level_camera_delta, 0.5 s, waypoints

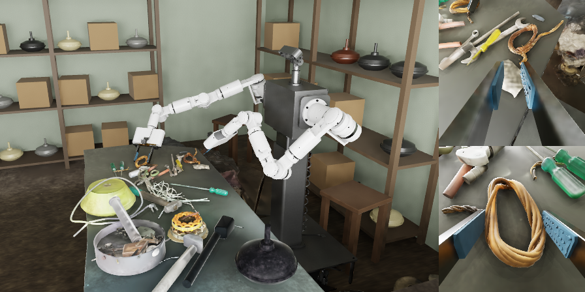R -409 805 1989, -19 69 -70, -97 -2 24, 69. L -70 723 1909, -56 69 47, 64 -1 77, 20. Camera 821, 0 34 94, 100 0 0

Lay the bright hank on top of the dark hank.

R501483501501500499477 L499499497500500501501
